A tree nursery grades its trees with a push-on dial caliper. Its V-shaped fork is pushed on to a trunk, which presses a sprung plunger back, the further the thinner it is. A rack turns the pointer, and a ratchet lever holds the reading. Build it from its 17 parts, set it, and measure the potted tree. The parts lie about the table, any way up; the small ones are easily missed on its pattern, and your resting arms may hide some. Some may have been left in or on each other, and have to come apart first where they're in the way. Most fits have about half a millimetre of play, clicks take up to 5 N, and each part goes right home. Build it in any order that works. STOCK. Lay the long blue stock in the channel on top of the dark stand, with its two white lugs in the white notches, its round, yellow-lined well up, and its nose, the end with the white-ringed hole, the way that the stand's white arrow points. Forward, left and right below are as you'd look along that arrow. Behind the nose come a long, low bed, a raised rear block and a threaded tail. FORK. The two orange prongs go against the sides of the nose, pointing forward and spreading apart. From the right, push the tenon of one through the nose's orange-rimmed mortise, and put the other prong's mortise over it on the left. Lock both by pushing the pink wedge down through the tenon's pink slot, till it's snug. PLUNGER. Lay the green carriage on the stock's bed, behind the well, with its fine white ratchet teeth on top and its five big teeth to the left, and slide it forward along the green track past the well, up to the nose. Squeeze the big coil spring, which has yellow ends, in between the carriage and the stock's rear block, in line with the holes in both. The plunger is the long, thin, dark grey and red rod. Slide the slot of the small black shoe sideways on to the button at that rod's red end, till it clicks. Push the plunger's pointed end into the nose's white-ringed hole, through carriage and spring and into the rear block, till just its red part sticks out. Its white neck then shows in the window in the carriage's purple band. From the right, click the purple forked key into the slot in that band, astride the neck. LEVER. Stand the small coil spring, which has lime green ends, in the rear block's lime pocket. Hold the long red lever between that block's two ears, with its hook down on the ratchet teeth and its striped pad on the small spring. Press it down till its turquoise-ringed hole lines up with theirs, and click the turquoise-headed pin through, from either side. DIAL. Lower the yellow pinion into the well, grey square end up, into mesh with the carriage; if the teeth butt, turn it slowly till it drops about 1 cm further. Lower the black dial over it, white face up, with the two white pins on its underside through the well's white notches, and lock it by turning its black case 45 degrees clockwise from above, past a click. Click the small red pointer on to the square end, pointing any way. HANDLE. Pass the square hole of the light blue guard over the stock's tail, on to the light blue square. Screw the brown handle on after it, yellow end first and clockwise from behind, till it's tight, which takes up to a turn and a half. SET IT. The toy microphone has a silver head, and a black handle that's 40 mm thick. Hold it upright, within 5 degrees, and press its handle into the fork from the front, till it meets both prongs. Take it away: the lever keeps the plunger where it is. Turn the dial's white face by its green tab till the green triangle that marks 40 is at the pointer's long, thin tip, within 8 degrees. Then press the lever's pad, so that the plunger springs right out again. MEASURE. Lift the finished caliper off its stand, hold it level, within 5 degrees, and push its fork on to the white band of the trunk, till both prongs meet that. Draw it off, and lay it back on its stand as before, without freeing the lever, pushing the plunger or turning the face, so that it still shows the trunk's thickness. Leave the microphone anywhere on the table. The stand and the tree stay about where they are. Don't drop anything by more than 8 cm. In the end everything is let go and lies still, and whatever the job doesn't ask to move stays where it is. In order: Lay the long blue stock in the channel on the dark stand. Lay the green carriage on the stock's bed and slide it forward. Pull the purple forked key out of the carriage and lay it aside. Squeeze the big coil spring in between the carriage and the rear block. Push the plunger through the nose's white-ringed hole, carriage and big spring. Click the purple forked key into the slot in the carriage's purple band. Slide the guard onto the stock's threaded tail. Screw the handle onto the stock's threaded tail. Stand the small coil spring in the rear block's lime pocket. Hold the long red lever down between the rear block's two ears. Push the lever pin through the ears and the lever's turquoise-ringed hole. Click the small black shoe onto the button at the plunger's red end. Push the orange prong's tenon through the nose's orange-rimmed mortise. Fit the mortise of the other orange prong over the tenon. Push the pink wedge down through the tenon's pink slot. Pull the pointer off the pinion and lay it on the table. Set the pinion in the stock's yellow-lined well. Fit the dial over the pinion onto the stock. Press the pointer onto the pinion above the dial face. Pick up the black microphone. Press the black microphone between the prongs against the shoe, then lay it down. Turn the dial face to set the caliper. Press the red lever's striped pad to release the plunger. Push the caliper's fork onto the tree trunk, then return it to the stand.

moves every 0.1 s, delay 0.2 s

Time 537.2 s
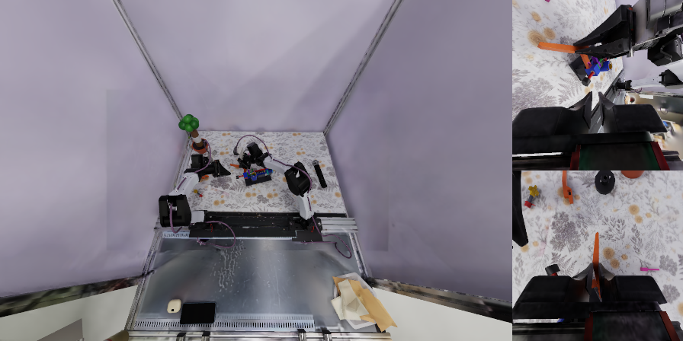C560 R469721384419556517522502597013 L459704363583541539552418475013

R505501510 L501469499503500506500
R505502511501501498490 L502461502504500507500
R505502510 L502467502504500506500
R507490510501501498490 L506463502508500508488
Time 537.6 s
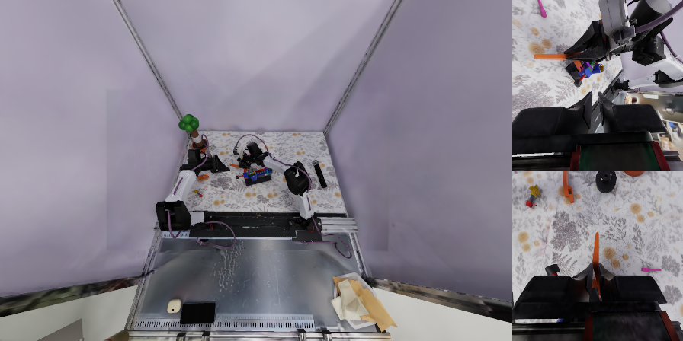C560 R469721385419556516522504598013 L459693364581542541555422470013

R509478511501502497490 L509460501511500510488
R508463514502502498490 L510464502512500511494
R507449517505502500490 L507472502513500510500
R506437520508502503490 L503486501510499509500
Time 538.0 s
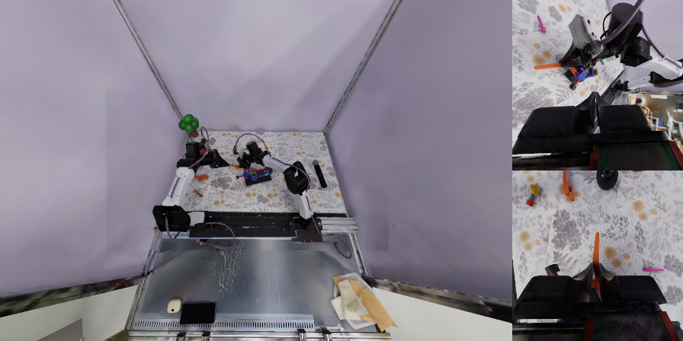C560 R469721385420559513521507597013 L461681365580543543559428463000

R505442521510502505490 L500497502505499507500
R504441533514503508490 L501495503506499507500
R502437546518504512490 L502491504508500507500
R500439545519503512490 L502490503507500506500
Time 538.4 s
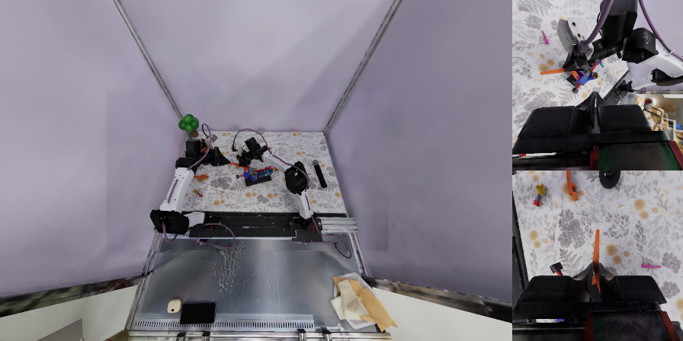C560 R470716384423563510521510597013 L463676365577544546563436456000

R499439542520503513490 L501491503506500504500
R499439542521503514490 L500493502504499503500
R499439542522503514490 L500494502504499502500
R499438542522503514490 L500494502503499502500
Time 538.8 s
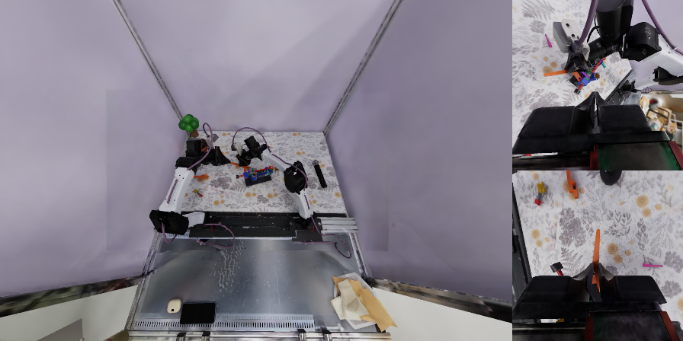C560 R470716384425565507521513597013 L463675365576545548565439454000

R499439542522504514490 L500494502503500502500
R497431551524504516490 L502492502505500503500
R494437544523503515490 L502494502505501503500
R490444534521501514490 L502497501503500502500
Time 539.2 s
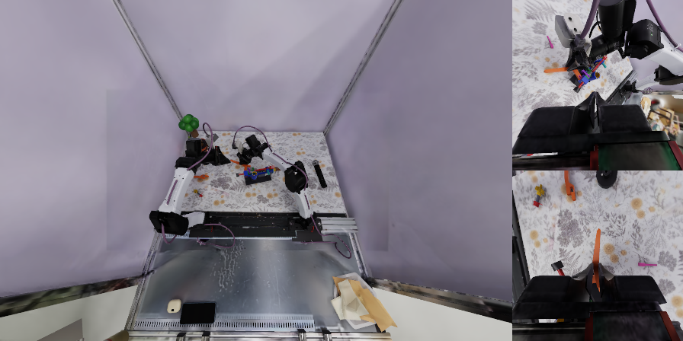C560 R472713387424564510522511597013 L463674365575545549566441453000

R485466531520501514490 L504495501508500506500
R482482534521500514490 L508491500514501510500
R480483531520500514490 L507491500513501509500
R481495527518499513490 L507489502516501511500
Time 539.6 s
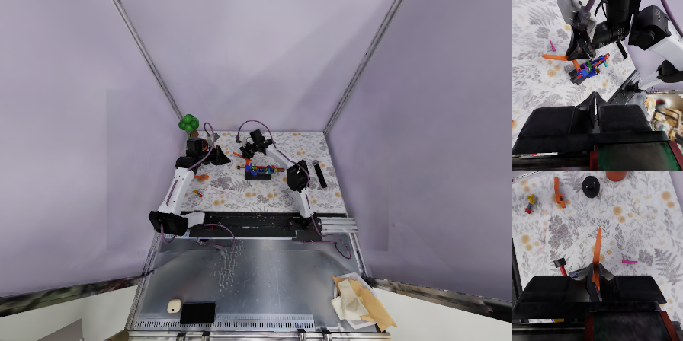C560 R475708395422560517525505597013 L464673365574546550567446450000

R485507524516499511490 L506490506518499513500
R487505522514499510490 L506493506515499511500
R490514519511500508490 L508492506518499512500
R495525517509501505490 L508490507520499512500
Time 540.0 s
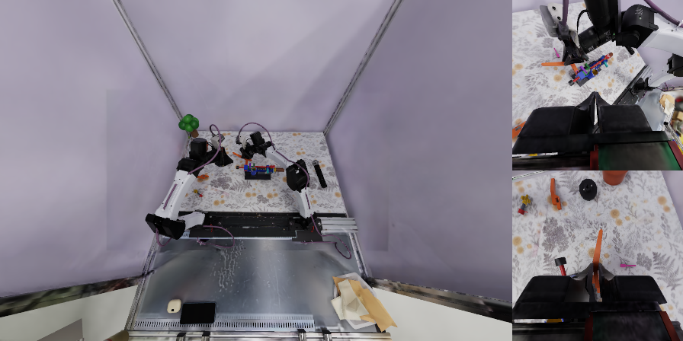C560 R473712398420556520525502597013 L468671363571547553570461440000

R495525517509502504490 L508491507518499510500
R496521517509503502490 L510492507519499511500
R497516516508503501490 L510494508521499512500
R497514516508503501490 L515497506523500514500
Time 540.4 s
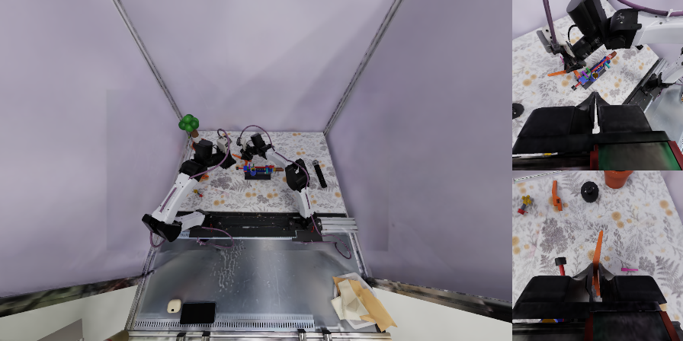C560 R473715398417553518523502597013 L472669362568546558571479433000

R498514516508503501490 L515500506524500515500
R497514516508503501490 L513506507524499516500
R498511516508503501490 L512508508524498516500
R498508514507503500490 L511507509525498515500
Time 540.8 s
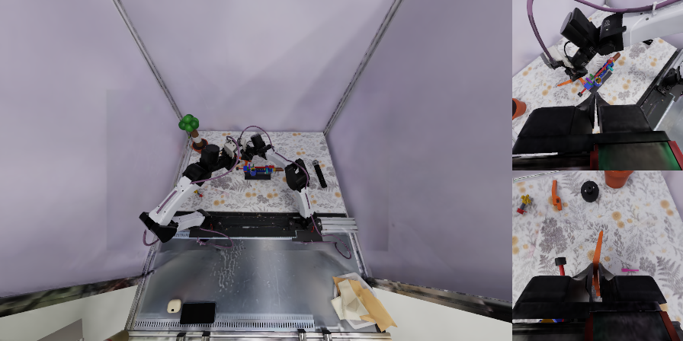C560 R472716398417552519523501597013 L479668360565542563568503427000

R499506507504502500490 L511504509525498513500
R497502501 L514512509524498509500
R497499497 L519521507521498506500
R497498496 L517533506517498503500
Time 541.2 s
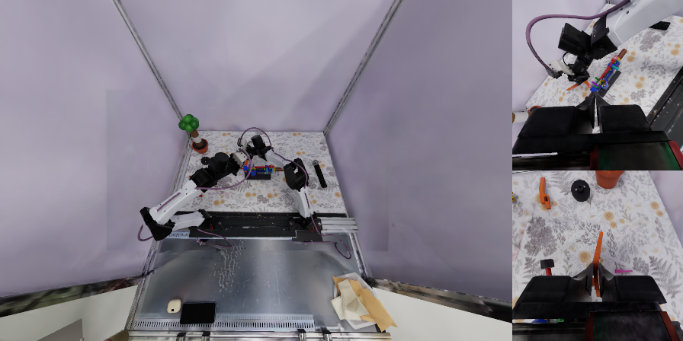C560 R473719403417550525526495596013 L484671359562538568562529427000

R498499496 L514535507514498501500
R499500496 L509532508512497498500
R500499497 L507531508511497497500
R500500497 L506533508510498497500
